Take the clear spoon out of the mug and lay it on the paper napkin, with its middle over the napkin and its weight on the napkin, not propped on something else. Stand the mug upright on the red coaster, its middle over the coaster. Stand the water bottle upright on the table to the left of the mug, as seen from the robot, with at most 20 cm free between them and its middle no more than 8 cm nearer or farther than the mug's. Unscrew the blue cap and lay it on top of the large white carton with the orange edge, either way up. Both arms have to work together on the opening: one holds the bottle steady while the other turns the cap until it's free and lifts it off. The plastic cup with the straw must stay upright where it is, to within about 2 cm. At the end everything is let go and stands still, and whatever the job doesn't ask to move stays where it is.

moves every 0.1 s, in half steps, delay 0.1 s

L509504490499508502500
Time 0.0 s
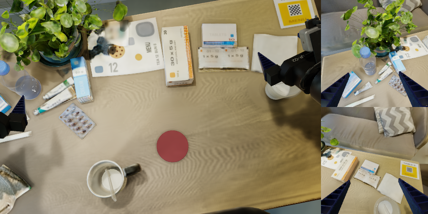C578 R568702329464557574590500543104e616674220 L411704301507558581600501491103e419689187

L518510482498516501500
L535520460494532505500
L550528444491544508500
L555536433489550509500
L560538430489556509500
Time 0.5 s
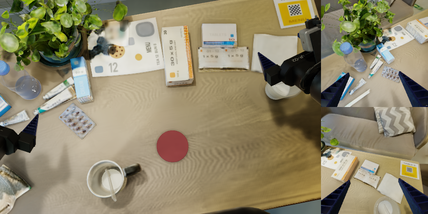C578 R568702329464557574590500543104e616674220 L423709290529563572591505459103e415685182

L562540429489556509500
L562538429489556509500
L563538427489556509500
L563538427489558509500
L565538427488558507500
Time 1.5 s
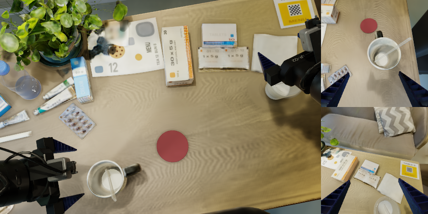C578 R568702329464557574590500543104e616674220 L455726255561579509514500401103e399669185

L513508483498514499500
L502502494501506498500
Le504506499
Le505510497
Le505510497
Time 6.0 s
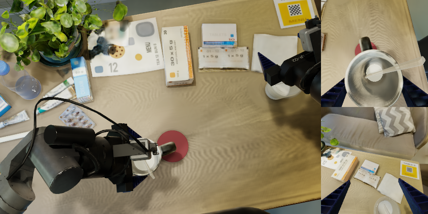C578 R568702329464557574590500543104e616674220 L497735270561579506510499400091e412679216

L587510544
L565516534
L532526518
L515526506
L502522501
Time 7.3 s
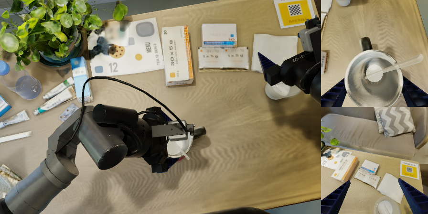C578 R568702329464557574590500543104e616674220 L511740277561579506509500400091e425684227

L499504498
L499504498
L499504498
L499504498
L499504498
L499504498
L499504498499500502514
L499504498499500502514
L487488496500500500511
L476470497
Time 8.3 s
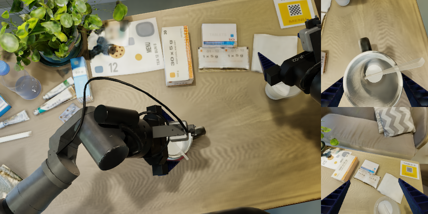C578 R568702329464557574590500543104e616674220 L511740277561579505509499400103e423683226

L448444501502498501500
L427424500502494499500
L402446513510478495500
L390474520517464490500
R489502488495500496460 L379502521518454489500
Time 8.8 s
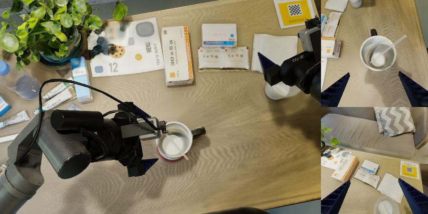C578 R568702329464557574590500543104e616674221 L491728279562576519524505403103e411679214

R480504475491500495460 L376510524521450485500
R452502449481496488460 L375518522521446485500
R436506425470496483470 L375518522521446485500e509500367
R421502414468492480482 L382518520521446485500e527506385
R418506410466492480493 L384520520519444485500
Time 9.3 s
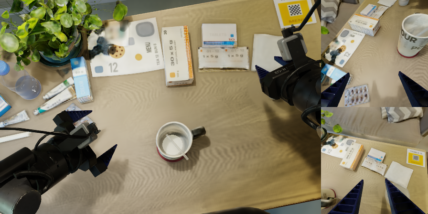C578 R556704314471576559590500544042e614672232 L460731287553558562567516428103e407678183

R416506409464492479500 L391522518521446485500
R414506408464492479500 L394522519522446483500
R414510410468494482500e436460619 L401524517520446483500
R416516409468494482500e445424617 L404524516521444485500
R430524413469494478500 L410524516522444483500
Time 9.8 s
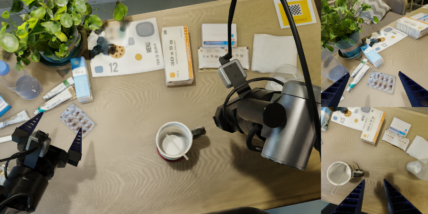C578 R534708288484594529589501546041e599666259 L434735292520536591595515473103e419683168

R429526415471494479500 L410524516522446483500e544530507
R429528415472494483500e404470564 L418524516519450485500
R434528420475494485500 L424520518519452485500
R454520445482496489500 L442512512515464490500
R471512464488498492500e457482519 L462508510510478495500
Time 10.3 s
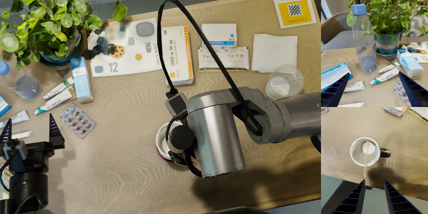C578 R518714268496600505587501550041e581658275 L413741296481519596598502519103e431690170

R489506486495500496500e485476514 L484502506505492497500
L496498505
L501498504
L501496504
L499496502
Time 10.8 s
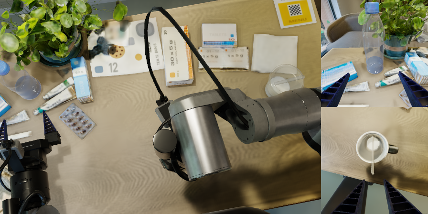C578 R516715266498600503587500550041e576656277 L411741296478517596597501522103e432692172

L499496502
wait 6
R500506500
R498514499
R498530501e505484506
R496544499500502500500e504482507
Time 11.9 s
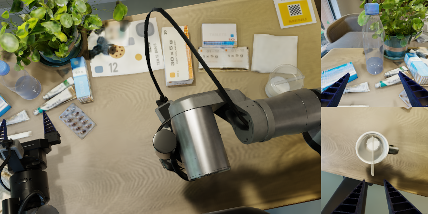C578 R515718266497600503586501550041e577657276 L411741296478517596598501522103e432692172

R501546502
R498548499501502498500
R499536498
R497522495e496482507
R496510499500502500460e496470513
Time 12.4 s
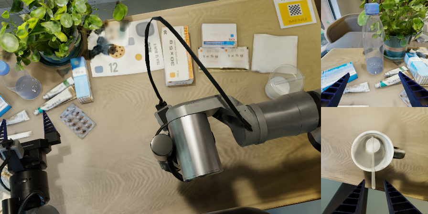C578 R515728265498600503587501549041e577656277 L411741296478517596598501522103e432692172

R503504505501502498460
R502502501500500500474
R502500501500500500494
hold
hold
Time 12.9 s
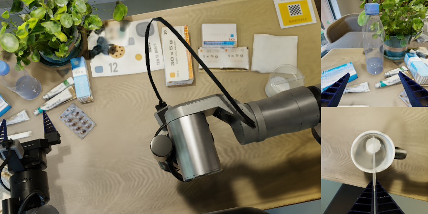C578 R515728266498600503588500548005e577652278 L411741296478517596598501522103e432692172

hold
R501488496
R502476494502500501496
R505444491505500504496
R508420486505498504496e506438516
R509402484507498504496e503418520
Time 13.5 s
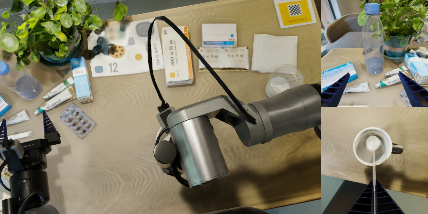C578 R517718263498600504588500548005e578647279 L411741296478517596598501522103e432692172

R507394483509498505496
R509398484509498505496
R506406487509498505496
R504434493507498504496e504422501
R501458496e507428498
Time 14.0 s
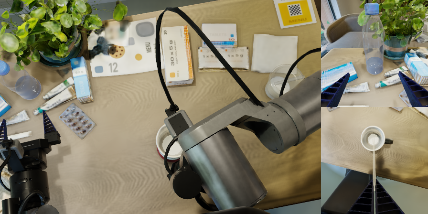C578 R519695258494599510587500549005e578631282 L411741296478517596598501522103e432692172

R502482501
R500494500
hold
hold
R506504514504508501496
R513510527508514500496
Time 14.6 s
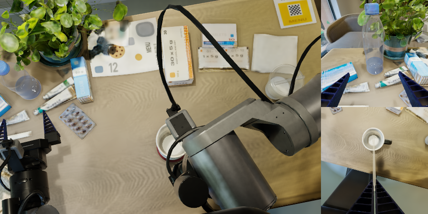C578 R520693260494599512588500547005e580623281 L411741296478517596598501522103e432692172

R531522557517528499496
R545530582523540498496e544486486
R556536595527546500496e546490484
R556538600529548500496
R560546595528550498496
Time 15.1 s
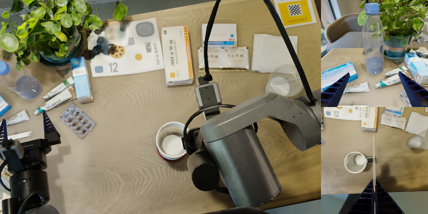C578 R530700281501594534599494512005e588624279 L411741296478517596598501522103e432692172

R559548596530552498496
R560554588530550498496
R560560582528550498496e495530503
R558570573525550499496e484536506
R555572574530550498496
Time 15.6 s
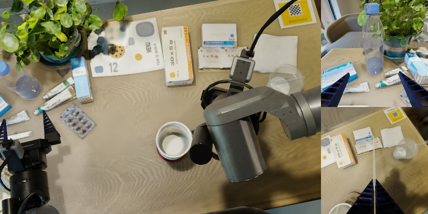C578 R544714305522581554593498464005e589633278 L411741296478517596598501522103e432692172

R556582564528550498496
R558588559528552498496
R559592555530552498496
R558594552530550498496
R555590547528548498496
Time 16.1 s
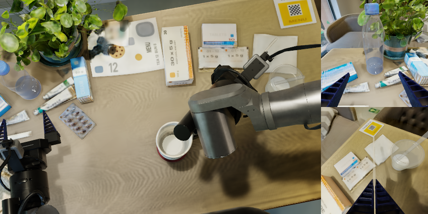C578 R558736322549565558567514427005e580650278 L411741296478517596598501522103e432692172

R551586546525546499496
R537562531517534499496
R527536520511522497496
R509516511506510500496
R503504503
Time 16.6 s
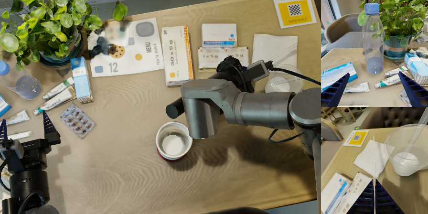C578 R566749329564557552547525415005e570663274 L411741296478517596598501522103e432692172

hold
hold
R499504502
R503510505
R508520507500496500496
R512528508
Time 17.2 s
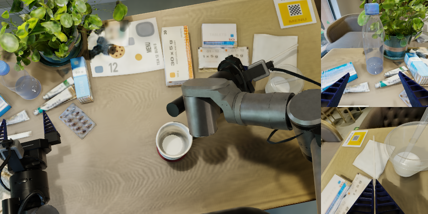C578 R567751330563557553547526416005e569664273 L411741296478517596598501522103e432692172

R517532507500496500496
R514530508500496500496
R512522503
R508514502501498498496
R504508501
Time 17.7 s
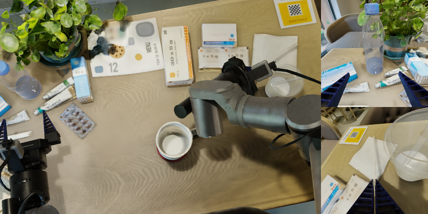C578 R570757332562557554549526417005e570667272 L411741296478517596598501522103e432692172

R500504500
hold
hold
R498502499500498500520 L497502510
R498500499500498500520 L496504520
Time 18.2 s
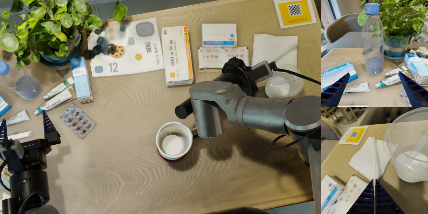C578 R570757332562557555550526417009e569667272 L411741297478517596598501522103e432692174

R499500498500500500515 L490508543
L485512558
R499488498 L482512570
R495476496 L483516572
R482446497498498501500 L483516572
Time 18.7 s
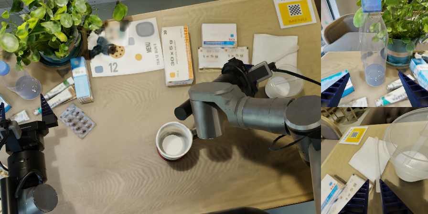C578 R570755331562557555550525417024e571665273 L408743312478517596598500522103e430694187

R473424492 L484514568
R453412482488488507529 L489510547
R438414469476480512529 L494508529
R424408461466474517517 L496508513498498499460
R412410452459470519500 L498502506498500499460
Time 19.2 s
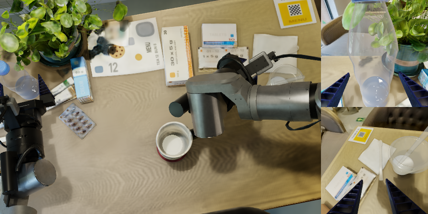C578 R558735324551570549559514420052e578651278 L405745323478517596597501522090e427694200

R415410455461470518500 L500502500501500498460
R419412458464470517500 L498500499500500500460
R441434473475480514500 L500502500499500502460
R463456485485488510500 L501502498500498500460
R486482492493494504500 L502502499501500498460
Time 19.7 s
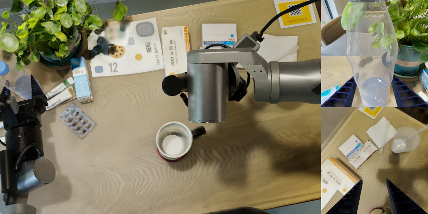C578 R541718313532588535574500432052e582638281 L405745323478517596597501523064e427694201

R493490502e497482503
R498496501e497486503
hold
hold
hold
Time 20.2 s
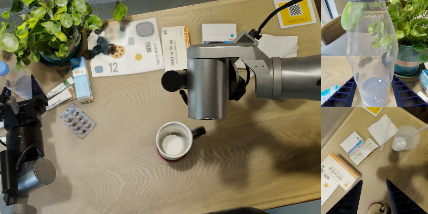C578 R540717314531588535574500433052e582635281 L405745323478517596598500522064e428694199

L499492496
L501484490
L503466482
L506450479
L501454482
L498466487
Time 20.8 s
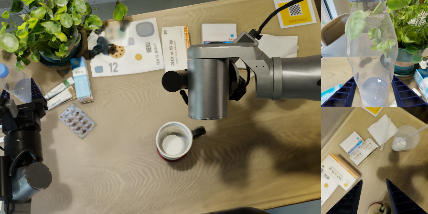C578 R540717314531588535574500433052e582635281 L406739319479518596598501521064e432696193

L497482495e526508491
L498490499e515504498
L498494501
L499494502
L500494500
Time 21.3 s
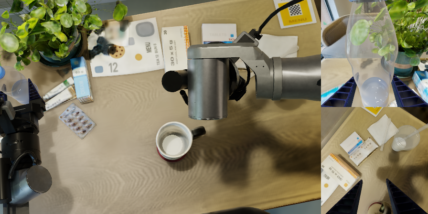C578 R540717314531588535574500433052e582635281 L406737318478518596598500522064e436697190

L499494502
hold
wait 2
L514498489500506500490
L530498477500512500490
L560500451499528502490
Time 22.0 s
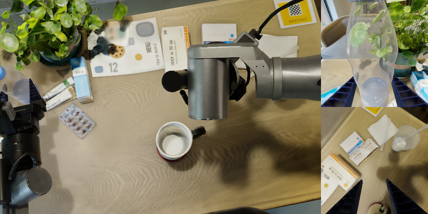C578 R540717314531588535574500433052e582635281 L409736316482517597598500518064e430694188

L587500431499542502490
Re495480503 L604506420497550503490
Re493476502 L615506419498552501490
R487492494498500501500 L619508426498550501490
R472490483494500505500 L621512435498548501490
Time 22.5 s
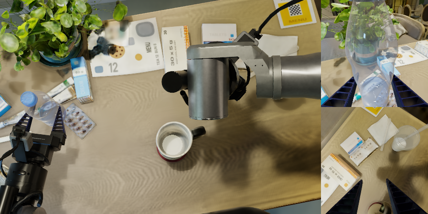C578 R540717313531589534574500433052e580632281 L434736298522518596597500477064e409680182

R436474469489498509500 L625510449500546500490
R411462455483498514500 L625512457500544500490
R391452452484498518500 L627514464500542500490
R390452449483498516500 L626516468499542502490
R387460446483498516500 L610520472500536500490
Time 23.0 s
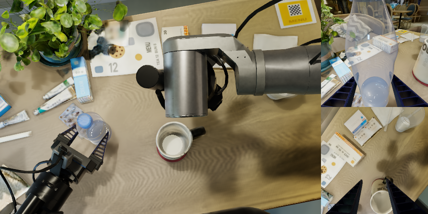C578 R518708301520596521575499434052e570630283 L467739287558518580581500441064e403676191

R387466446483500516500e433476501 L597520476500532500490
R385478444483500516500e430480498 L557526483499520502490
R384486448485500516500 L524528495500508500490
R389498445485500514500 L505526497
R390502447485500514500 L501516498
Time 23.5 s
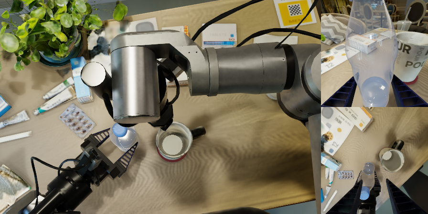C578 R489703286505600506576500435052e553629283 L481745283569517570571500430064e406679199

R420502460488500511500 L498508499
R448500477494500507500 L500504500
R476500491 L501504498
R488498497 L501504498
R498498501 L499504498
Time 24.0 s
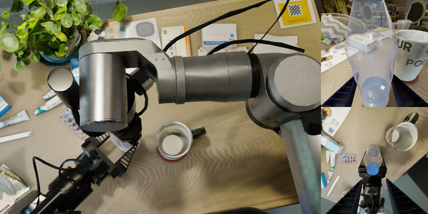C578 R477704280500600500577500436052e544631281 L481745284569517570571500430064e407680200

L499504498
L501504498
hold
hold
hold
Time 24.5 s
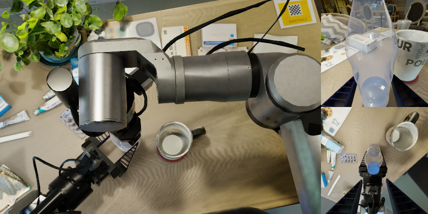C578 R477703280500600500577500436052e544631281 L481745284569517570571500430064e407680200

hold
hold
R500506500
R500514500
R499530502
R499544502
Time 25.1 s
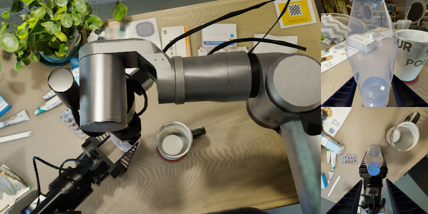C578 R477706281500600500576501436052e544632281 L481745284569517570571500430064e407680200

R502548501
R502548501
R500536500
R501524498
R500512500500500500460
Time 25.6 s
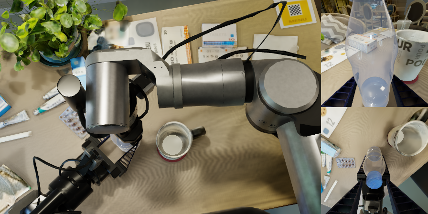C578 R477715281500600500576500435052e544637280 L481745284569517570571500430064e407680200

R501506498500500500460
R498502499500500500462
R498502499500500500469
R499502498500500500469
R499502498500500500469
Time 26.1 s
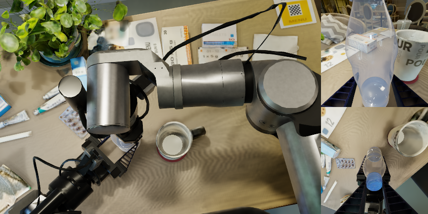C578 R477716281500600500576500435033e544637280 L481745284569517570571500430064e407680200

R498502499500472500490
R498502499500444500490
R500500500500420500490
R501500498500402500490
R501498498501396498490
R501498498501396498490
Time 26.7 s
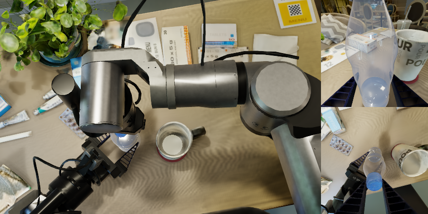C578 R478716281500600500600500509033e541636279 L481745284569517570571500430064e407680200

R498496499498396499490
R498494499498398499490
R498492499500398500490
R498492499502396501490
R498496499502396501490
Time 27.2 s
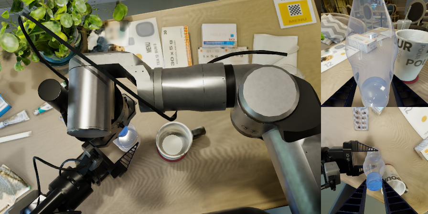C578 R478715281500600500547500588033e537635278 L481746284569517570571500430064e407680200

R501498498500396500490
R501496498500396500490
R501496498500396500490
R498496499500414500490
R498496499502432501490
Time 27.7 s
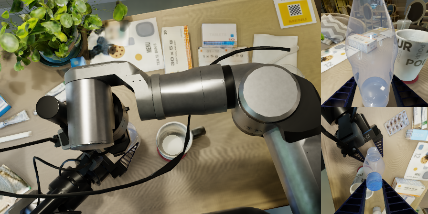C578 R478714281501600500456501590033e537633278 L481745284569517570571500430064e407680200

R498488499501464502490
R498482499499492502490
R498470499
R498460499
R498464499
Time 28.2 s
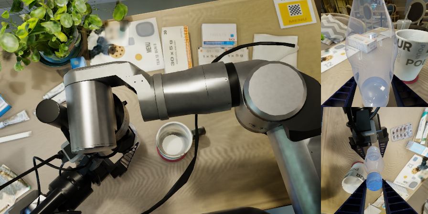C578 R477709281500600500443500582033e538631279 L481745284569517570571500430064e407680200

R502472501
R502484501
R501492502
hold
hold
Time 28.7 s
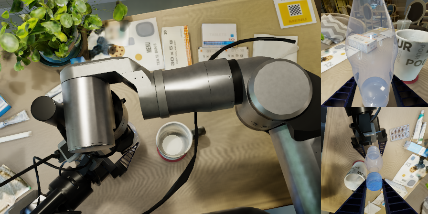C578 R478706281500600500443500582033e539629279 L481745284569517570571500430064e407680200

hold
hold
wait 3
R506504508500508500490 L498500499500500500540
R513508518501516502490 L498500499500500500540
R529516542501532504490 L490496493500500500533
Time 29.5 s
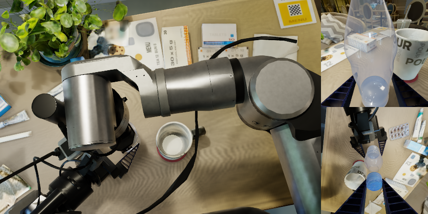C578 R479706283499600500448499585033e541629280 L481747283570518569571500429090e406679199

R541524558500546506490 L482488489502500499513
R551530569502556509490 L467484472
R554530572502558509490 L455482456
R554532572500556508490 L446482449
R552534573502558509490 L448480449
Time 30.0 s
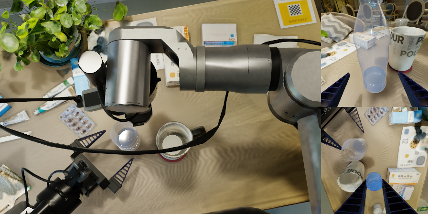C578 R491712300492600503494496600033e554633283 L472744274570518570571500429103e402675195

R554546574502558509490 L463484464
R554554572500556508490 L478488477
R555568570500558508490 L492490491
R553576569502556507490 L498492499
R554588566500554506490 L501492504
